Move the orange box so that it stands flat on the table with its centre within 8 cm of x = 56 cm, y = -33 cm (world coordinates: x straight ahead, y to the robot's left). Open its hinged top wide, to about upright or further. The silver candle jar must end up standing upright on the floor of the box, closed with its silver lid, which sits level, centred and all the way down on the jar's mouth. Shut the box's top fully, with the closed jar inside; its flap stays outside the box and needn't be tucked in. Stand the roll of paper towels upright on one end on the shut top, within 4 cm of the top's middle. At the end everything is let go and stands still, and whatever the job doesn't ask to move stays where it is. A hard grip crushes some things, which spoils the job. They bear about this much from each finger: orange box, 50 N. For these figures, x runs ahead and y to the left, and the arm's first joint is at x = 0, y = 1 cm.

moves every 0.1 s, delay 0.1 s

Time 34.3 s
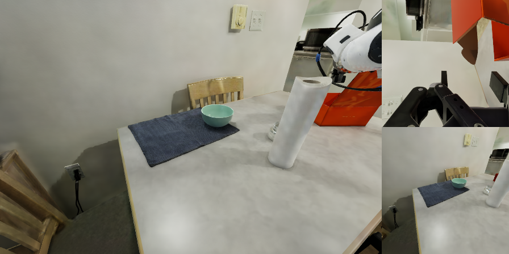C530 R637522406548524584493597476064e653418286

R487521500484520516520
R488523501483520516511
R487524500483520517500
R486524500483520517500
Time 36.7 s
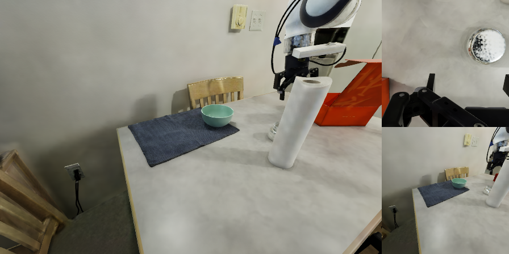C530 R600555393510597477401510501088e655436319

R477519493489511510500
R485510496492506506500
R488504496494504505500
R489502496495504504500
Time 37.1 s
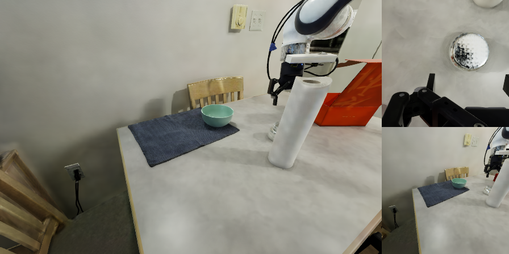C530 R595561392500596470400502509088e656440324

R491503495495503503500
R494504496495503502500
R497504497496501501500
R499502498497501501500
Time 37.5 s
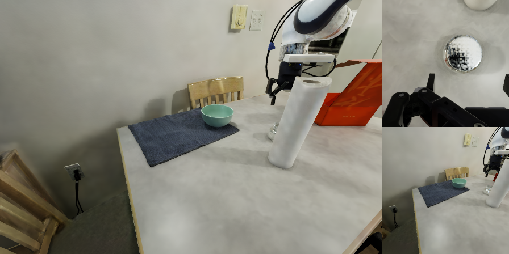C530 R593561391496595468401500512088e656441325

hold
R501498499
R501498499
R501498499
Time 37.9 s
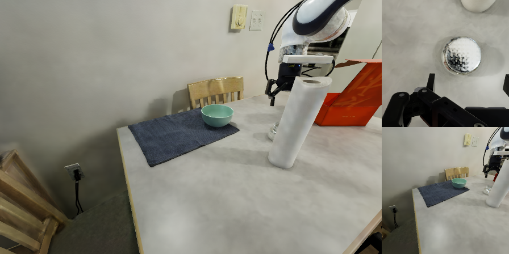C530 R592562391495594466401499513088e657443326

R501499499
R501499499
R502499499
R502499499
R502499499
R502499499
R502499499
R502499499
R502499499
R502499499
R502500499
R502500499
hold
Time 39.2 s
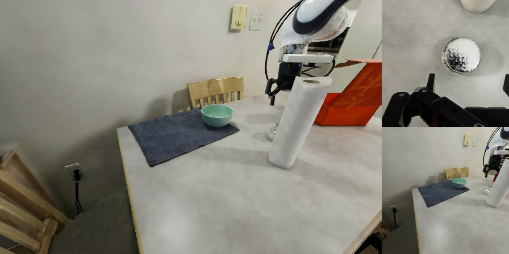C530 R592561391495594466401499513088e657442326

hold
hold
hold
hold
hold
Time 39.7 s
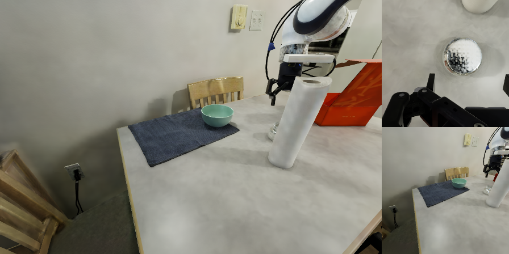C530 R593561390495594466401500513088e657442326

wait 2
R497511492
R495522483
R494532477
R493538474
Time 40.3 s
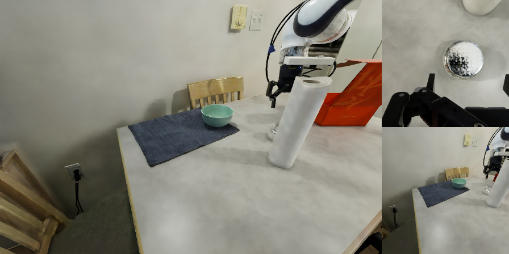C530 R593564388496594465401500512088e657442326

R494536482
R495533490
R495531498
R495531502
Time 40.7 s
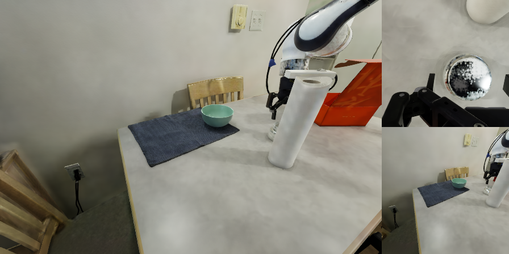C530 R592573381496594465401500511088e656443326

R495532504
R494533505
R494534505
R493534505
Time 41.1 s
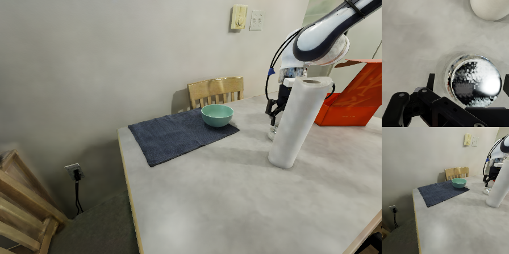C530 R593580381495594465401499512088e656445328

R492526506
R492519506
R500500500500500500500
hold
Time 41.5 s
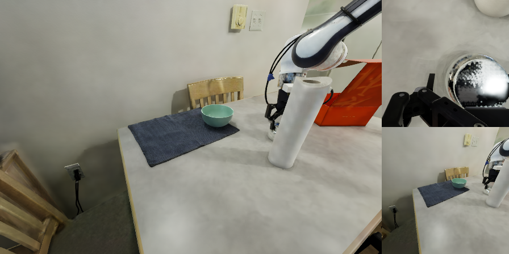C530 R593583381495594465401499511088e655447330

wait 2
R498499501
R496499502
R494498503500501499500
R491498505
R491498505
R492498504
R494499503
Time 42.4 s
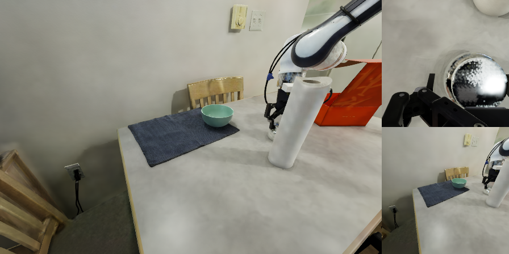C530 R592583381495594466401499511088e655447330

R495500502
R495500502
R495500502
R495500502
R496501502
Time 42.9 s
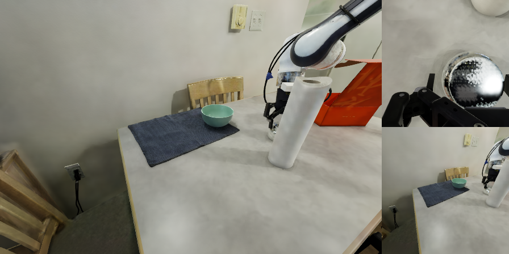C530 R591582381496594466401499511088e655447330

R498503502
R499504501
R500504501
R500504501
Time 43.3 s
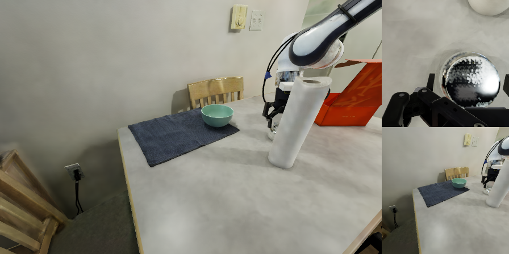C530 R591582382496594466401500512088e654448330

R500502501
hold
hold
hold
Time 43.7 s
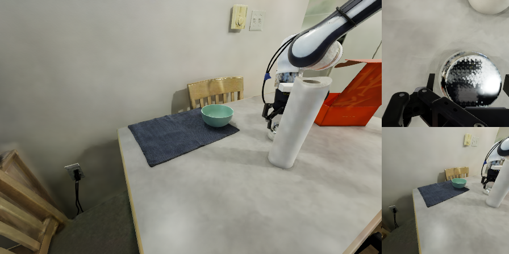C530 R591583382496594465401500513088e654448331

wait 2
R500502499
R500505499
R500508499
R500510500
R500512500
R499513502
R499510503
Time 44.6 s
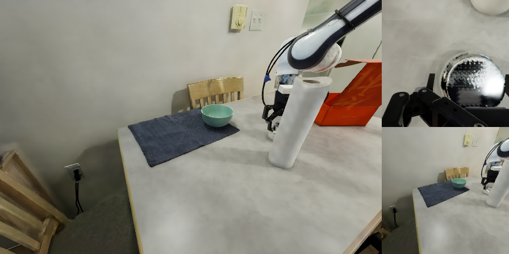C530 R591585381496593464401501512088e654449331

R498507504
R498505504
R498504504
R498503504502501501460
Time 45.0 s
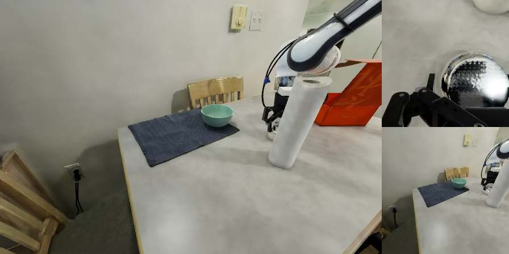C530 R591586381496593464401501512088e654450332

R498503503502501500460
R499502501501500500460
R500502500501500500460
R500502500501500500460
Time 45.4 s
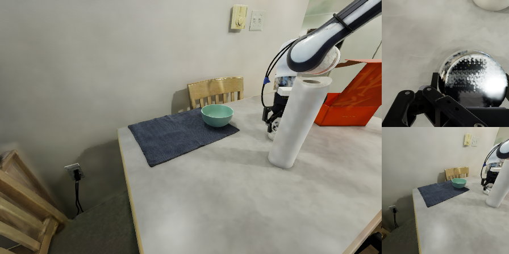C530 R591586382496594465401500512080e654451332

R500502500501500500460
R500502500
R500502500
R500502500
R500502500
R500502500
R500502500
R501502500
R501502499
R501502499
R501502499
R501502499
R501502499
R505480503
R508458507
R524448521
R540441531
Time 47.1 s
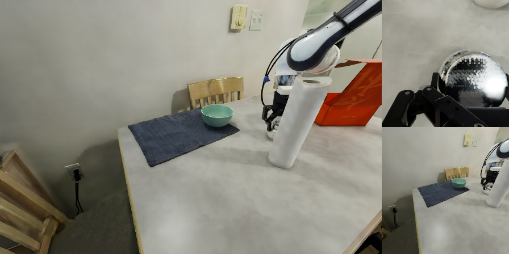C530 R591584384496594467401500512080e654450331

R551441538
R556446540497498501490
R556450540497498502490
R553453540497497502490
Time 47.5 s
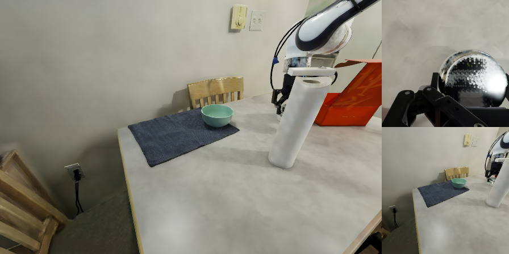C530 R605571397498595468401502513080e659446329

R551454540497495503490
R551454540496493503490
R553459540496491503490
R556465540496490502490
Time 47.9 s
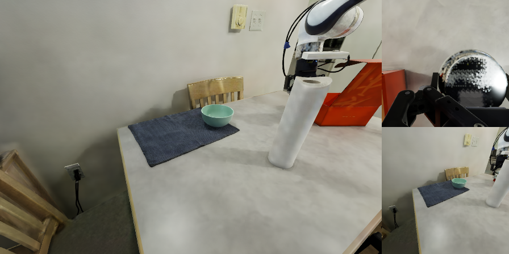C530 R621559410499595468400502510080e663446330

R561478538496492502490
R565488535497494503490
R568496532497496503490
R571499531497497504490
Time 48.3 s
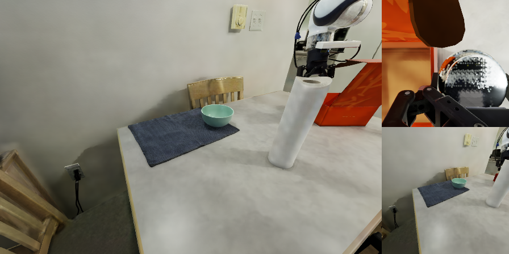C530 R640553421502595467400503504080e667451333

R571500530497498503490
R571499530497498504490
R548497521497498503490
R526496513498498504490
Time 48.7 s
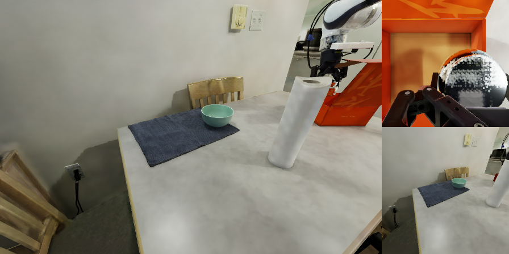C530 R662555429502594466400503503080e672459337

R508494506498498503490
R500492501498498503490
R499490499498498503490
R499490498498498502490
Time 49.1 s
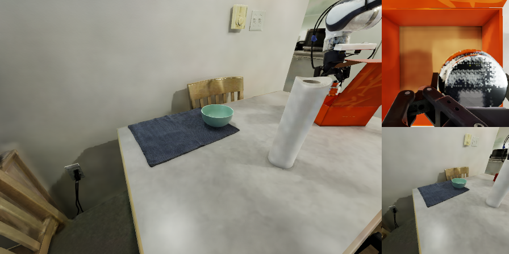C530 R666556432501594466400502503080e674463339

R500492498499498502490
R500496499
hold
hold
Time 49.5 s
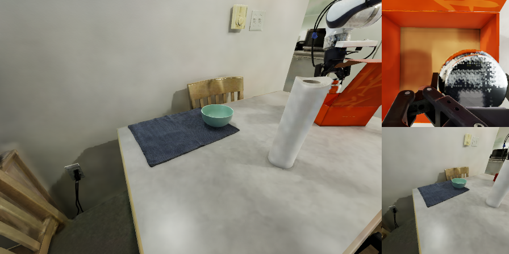C530 R666554432501594465400501501080e674464339

R501501499
hold
hold
hold
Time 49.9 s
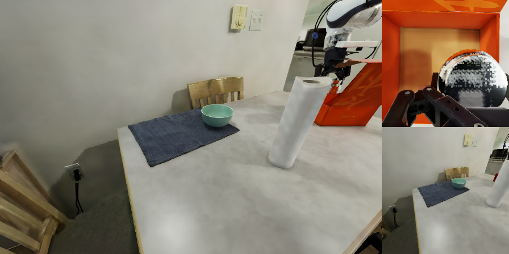C530 R666554432500594465400500501080e674464339

hold
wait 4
R517506501
R534513502
R537529503
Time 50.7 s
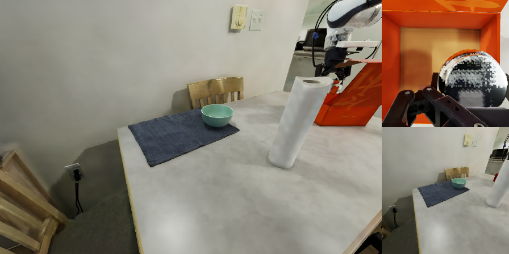C530 R667554432500594465400500501080e675464339

R534543504
R520555505
R508562506
R501560506
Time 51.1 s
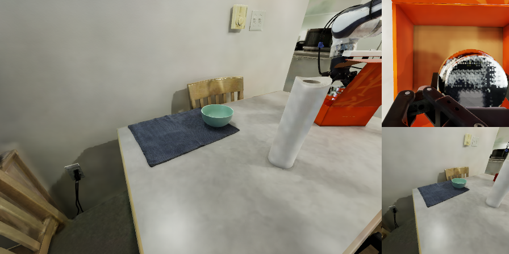C530 R677565431499593464400500502080e679469340

R499555506
R501541506
R502529507
R502521508
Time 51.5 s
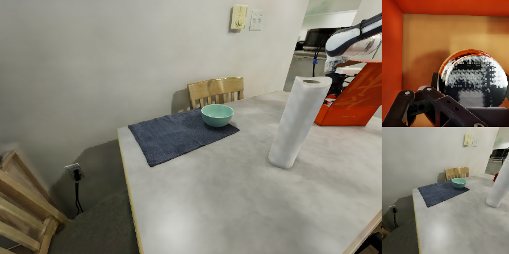C530 R676581431498593463400498501080e679476343

R502517509
R502512508
R502508508
R502505508
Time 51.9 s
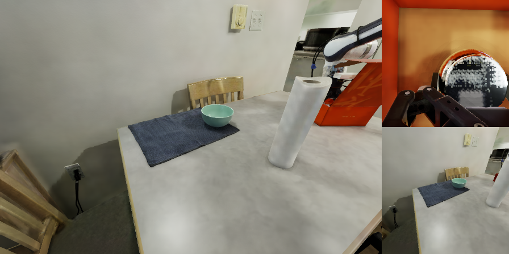C530 R676585431498593464400498502080e679479343

R502504507
R502504507
R502504506
R501504506
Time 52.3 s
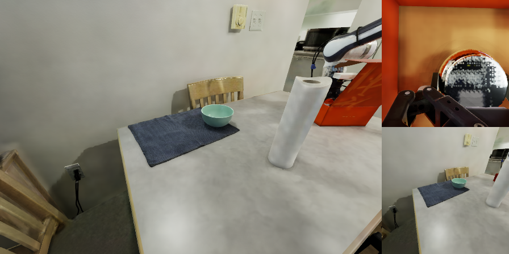C530 R677586431498593464400499502080e679479343

R501503504
R500503503
R500503501
R500503500
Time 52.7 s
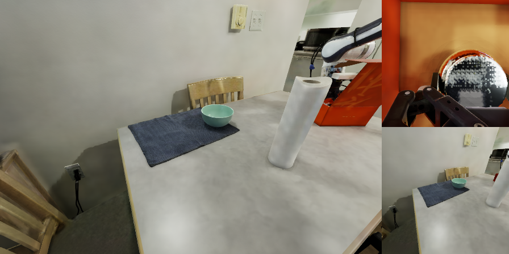C530 R677586433500594465400501501080e678480344

R500503500
R500503500
R500502500500500501514
R500500500500500501508
R500500500500500501508
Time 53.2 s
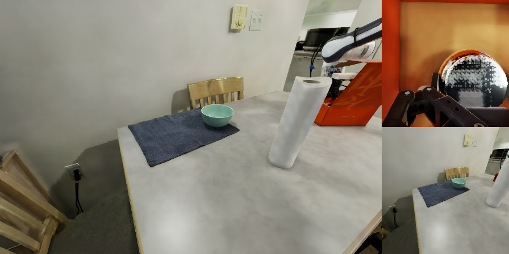C530 R677586433500594465400501501083e678480344

hold
R499492499
R498484499
R498474500
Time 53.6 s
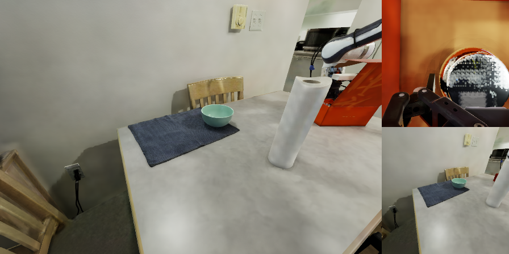C530 R677586433500594466400501501088e678481344

R498466499
R496447498
R495431497497499501500
R489422494498497499500
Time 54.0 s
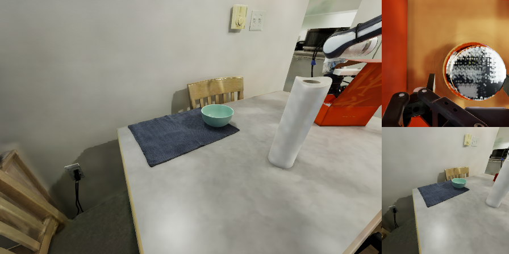C530 R678580436501594467400501501088e677479344

R483420491500495498500
R474432484503490494500
R468445476506485489500
R465457468507481485500
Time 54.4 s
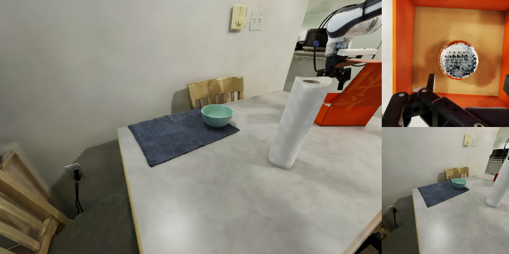C530 R674560439504596471400503496088e675469341

R465463462509479483500
R466464458510480482500
R469464456511480481500
R471464454511481481500
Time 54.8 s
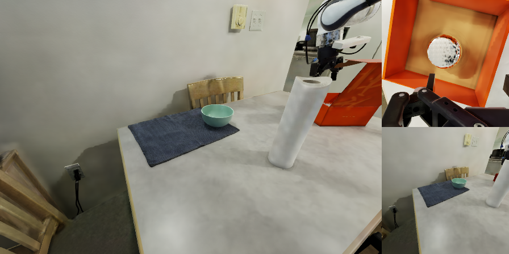C530 R661550437522596484404518476088e669452333

R472464454512481481500
R477469456512481481500
R483474459513480481500
R490480462513480482500
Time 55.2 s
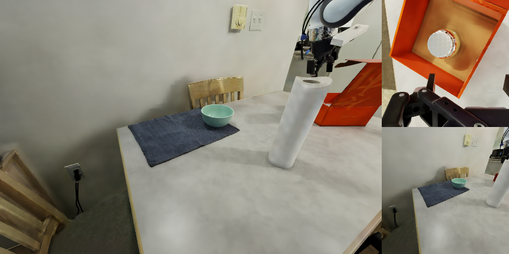C530 R650541431539592502416537461088e662439323

R494484465513480482500
R497487466513481483500
R497487467513481483500
R496487468513481483500
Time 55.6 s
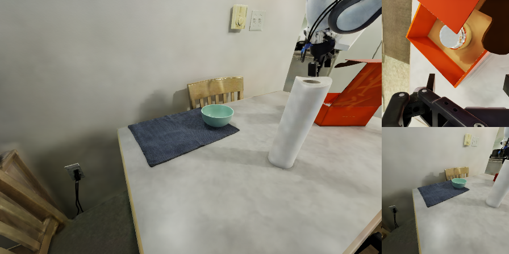C530 R646537427551583523433555451088e659431314

R496486468513480483500
R495486469514480484500
R495486469514480484500
R496486469514480484500
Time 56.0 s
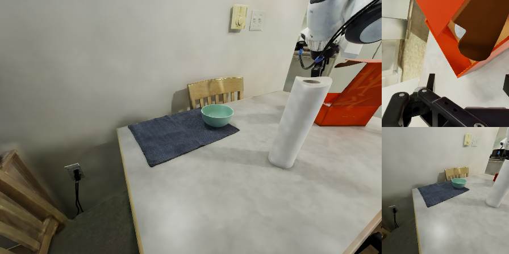C530 R642535423557570544454571447088e656426307

R496486469514480484500
R492483465514480485500
R488480462514480485500
R484475456514479485500
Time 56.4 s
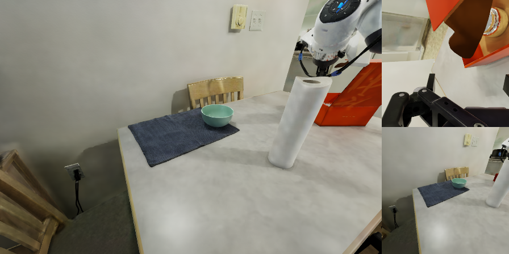C530 R638533419555554564477583450088e654423301

R482471453514479484500
R490475459511486488500
R499481468508492492500
R506486477505497496500
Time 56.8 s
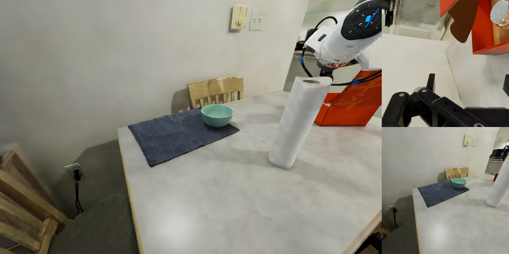C530 R631528412548541578496590456088e653420293

R509491484504499498500
R508493486503499498500
R508495487503499498500
R507496488
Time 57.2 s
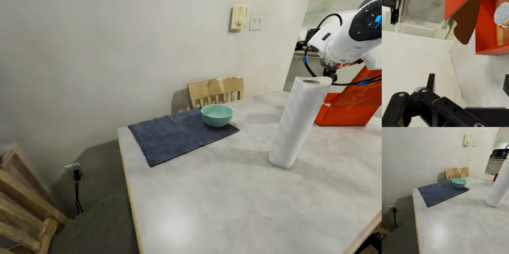C530 R631526410547538580499591458088e653419289

R505496490
R503497494
R502498498
hold
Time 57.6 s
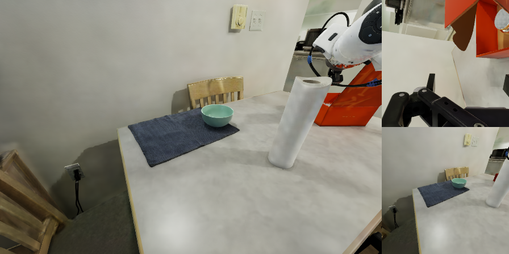C530 R632525406547536581500591459088e653418286

R500502503
R499503503
R498503503
R498503503
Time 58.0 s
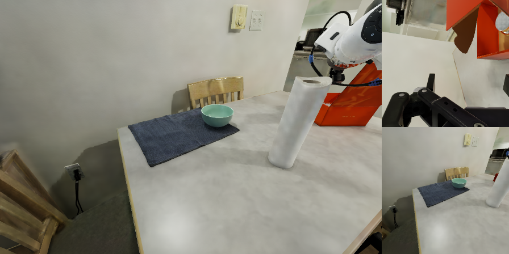C530 R633524406547535581500592460088e653418286

R498503503
R498503503
R498503503
R498503503
R498503502
R498502502
R499501501
hold
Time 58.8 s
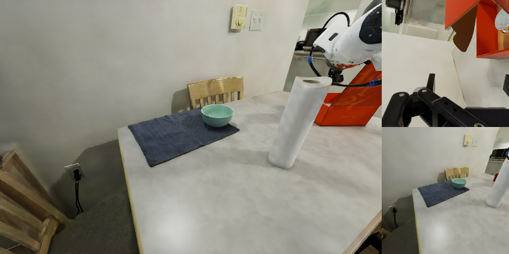C530 R633525407547536581500591459088e653418287

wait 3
R509499500
R517499500
R524498500500501500500
R529498498
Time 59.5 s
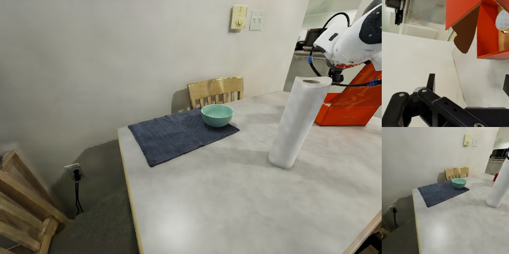C530 R634525408547536581500591459088e653418287

R531497496
R531495494
R524493492
R515493491
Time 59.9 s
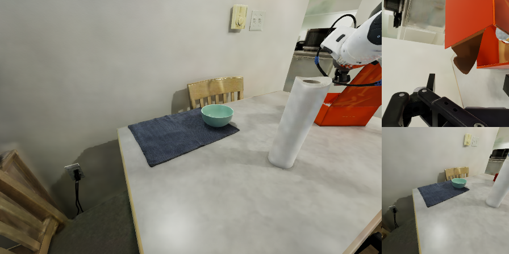C530 R642526409548536580500591458088e655418287

R508493490
R504494491
R503494491
R503494492
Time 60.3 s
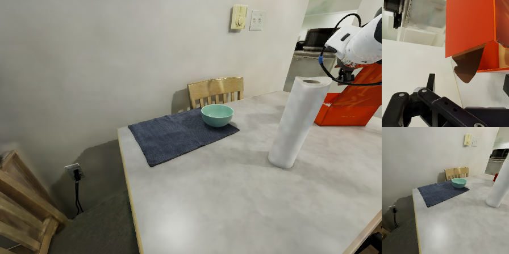C530 R644526409548536580500591458088e655417285

R503494493501500501460
R502495495501500500460
R501497497500500500460
R499499499500500500460
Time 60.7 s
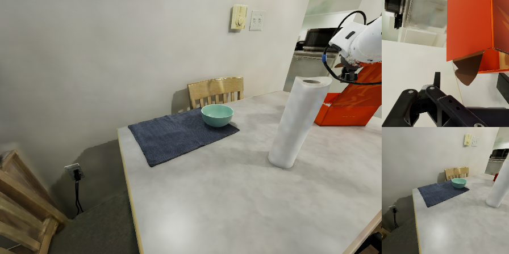C530 R645524407548536580499591459070e655417283

R498501500500500500460
R498502501500500500460
R499502501500500500460
R500502501500501500463
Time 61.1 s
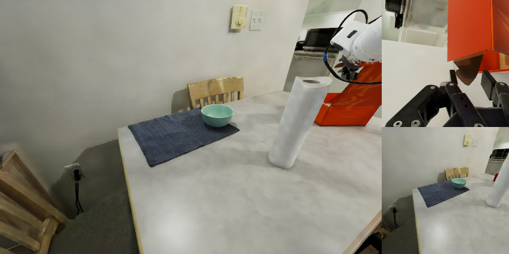C530 R645524407548536580500591459033e655416282

R500502501500501500472
R500502501500501500481
R501502501499501500491
R501502502
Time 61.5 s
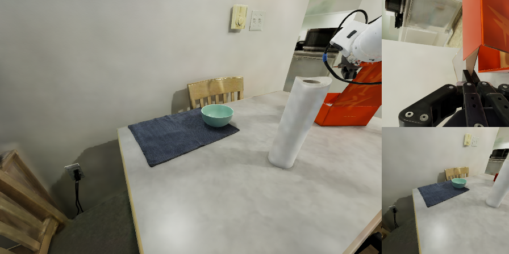C530 R645524407547536580499591459003e655416282

R501500502
R501500502
R501500502
R501500502
R501500502
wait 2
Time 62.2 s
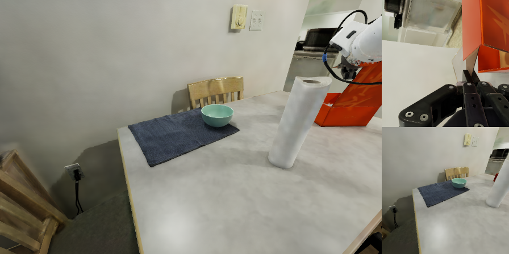C530 R645524407548536580499591459003e655417282

hold
hold
hold
hold
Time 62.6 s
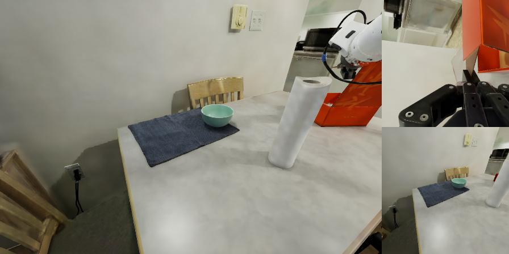C530 R645524407548537580499591459003e655417283

R501498514498500500498
R501496529497500500498
R501495539495500500498
R499498547494499501498
